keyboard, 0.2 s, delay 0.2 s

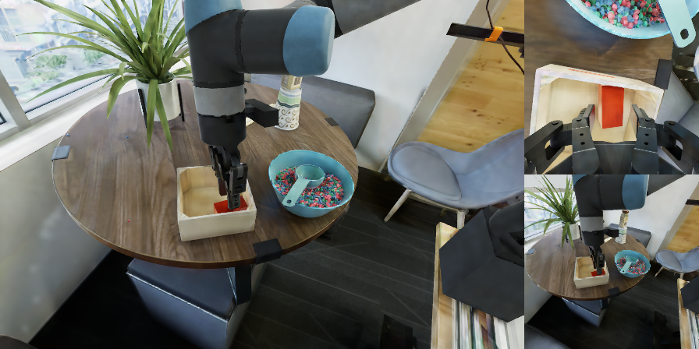R -24 347 325, 12 97 -23, 43 -26 -87, 42. Camera 403, 7 67 74, 99 -11 0

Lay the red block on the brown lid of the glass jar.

> a2 f2 w4 i6 j3
